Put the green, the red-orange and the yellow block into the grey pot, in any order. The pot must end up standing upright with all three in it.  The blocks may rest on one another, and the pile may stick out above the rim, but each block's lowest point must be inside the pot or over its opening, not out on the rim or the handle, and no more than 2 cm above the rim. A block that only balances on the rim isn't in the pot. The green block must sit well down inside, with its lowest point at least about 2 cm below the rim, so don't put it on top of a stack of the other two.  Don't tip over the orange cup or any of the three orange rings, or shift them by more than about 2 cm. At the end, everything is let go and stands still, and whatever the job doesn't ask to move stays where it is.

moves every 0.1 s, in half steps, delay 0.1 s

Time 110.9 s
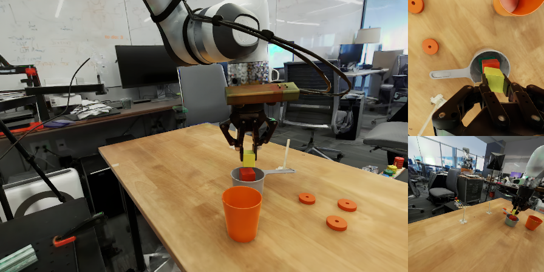C517 R522556377500600500400500501028e448424313

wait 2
R498508501
R496516502
R496520502
R498520501
R500514500
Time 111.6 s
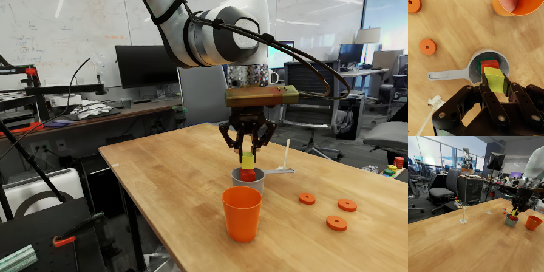C517 R521558377499600500400499500028e449424313

R503508501
R505504502
R506502504
R506502504
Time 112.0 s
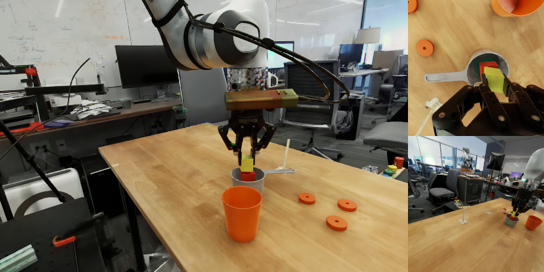C517 R521559377499600499400499500028e449425314

R504502503
R501502502501500497519
R500502500500500500519
R497502499500500500519
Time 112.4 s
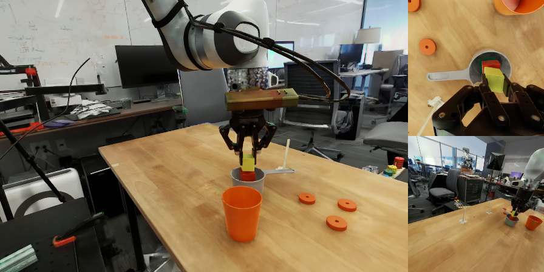C517 R521559378500600500400500500035e449425314

R497502499500500500512
R493492495
R487482491
R487458491
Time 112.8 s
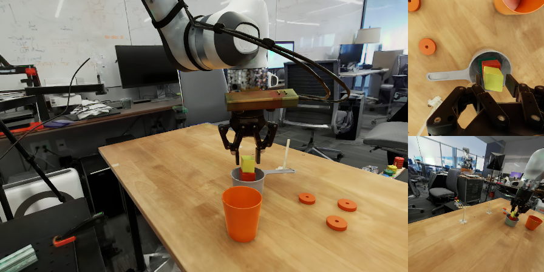C517 R521559378500600500400500500047e449424314

R487434491
R485404492500500500540
R480382490499500503540
R479382488500498504538
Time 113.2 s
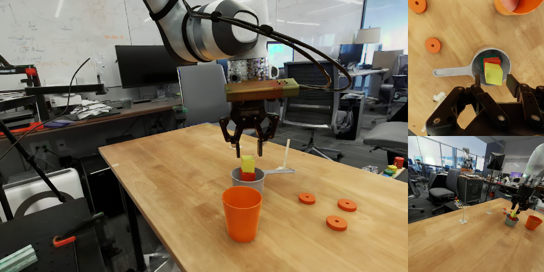C517 R522551378502600500400502502059e444422313

R481392487500496504529
R481426489500496504520
R482458491499496507512
R484480494500496509500
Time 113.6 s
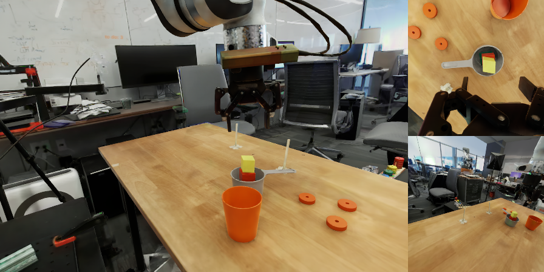C517 R522538377504600499400504502088e437418312

R485492496502496508500
R486492498502496508500
R486492498502496508500
R488492497501498506500
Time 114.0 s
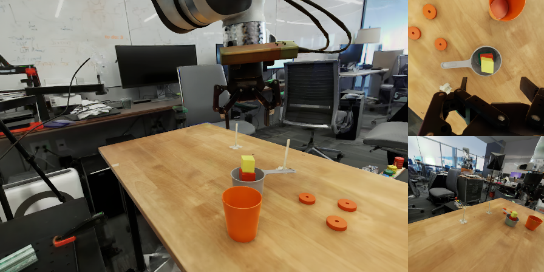C517 R520538377502600500400502501088e436417311

R493492499
R497492499
R500494500
R500496500
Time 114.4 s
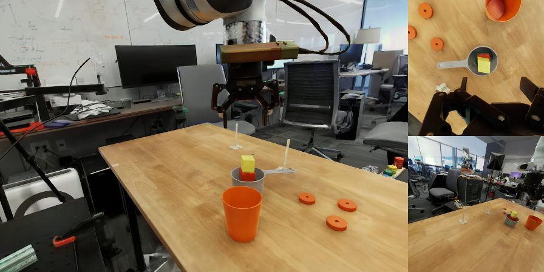C517 R520537377500600500400500500088e436417311

hold
hold
hold
hold
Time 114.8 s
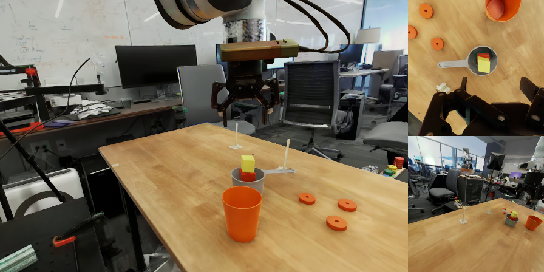C517 R520537377500600500400500500088e436417311

hold
hold
hold
hold
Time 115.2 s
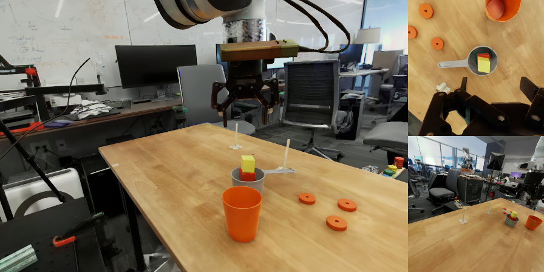C517 R520537377500600500400500500088e436417311

hold
hold
hold
hold
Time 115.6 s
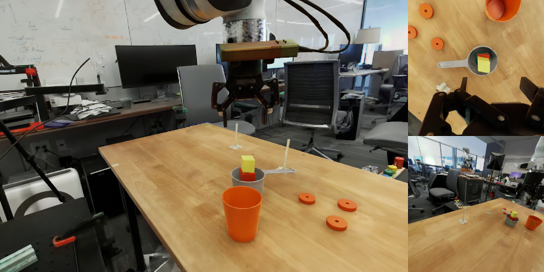C517 R520537377500600500400500500088e436417311

hold
hold
hold
hold
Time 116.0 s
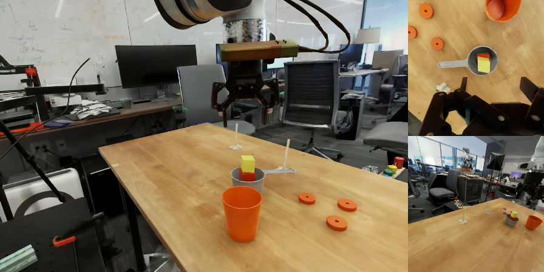C517 R520537377500600500400500500088e436417311

done
